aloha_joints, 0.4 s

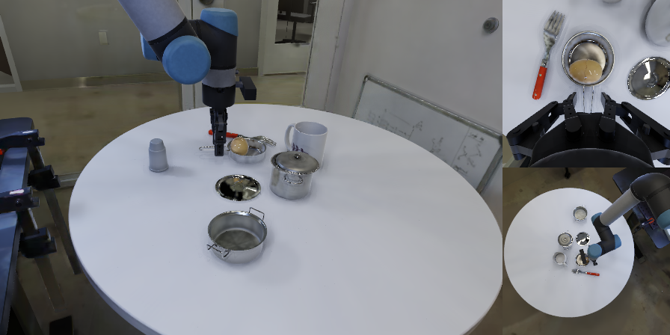R joints -182 -50 109 -149 -90 11, 577 116 37, 0 1 -100, -22 -98 0, 51. Camera 345 -600 428, 35 78 -52, 92 -38 6
[-3.176, -0.878, 1.909, -2.598, -1.567, 0.190, 0.60]

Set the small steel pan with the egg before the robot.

[-3.175, -0.866, 1.909, -2.619, -1.572, 0.191, 0.10]
